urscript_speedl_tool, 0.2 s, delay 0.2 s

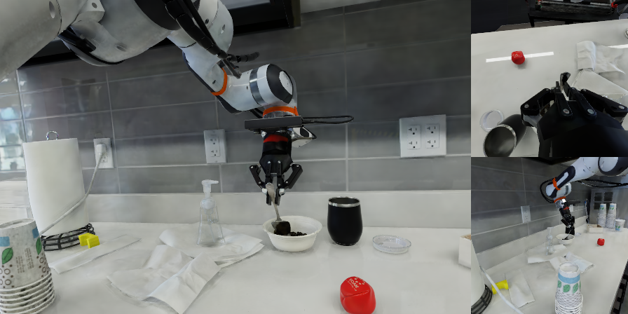R 76 179 656, -19 85 -49, -93 1 37, 13. Camera 328, -1 11 99, 100 7 0

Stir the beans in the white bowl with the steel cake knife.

speedl(in_tool([-0.001, 0.006, -0.002, 0.04, -0.01, -0.08]), a=5)
rq_move(255)
